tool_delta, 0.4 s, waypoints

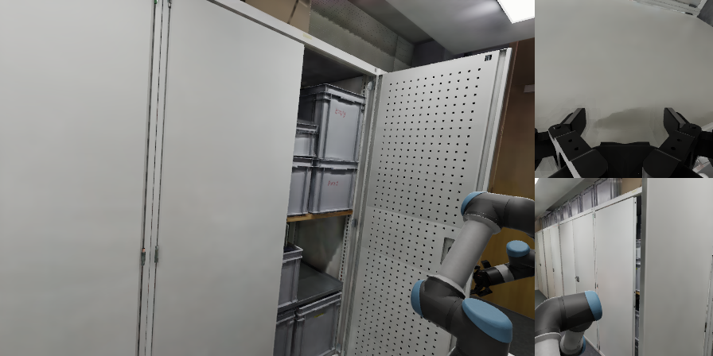R 1004 541 1203, -82 50 27, 48 86 -16, 85. Camera 644, 1 9 100, 100 -9 0

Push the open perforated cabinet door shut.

R468486520497498498500
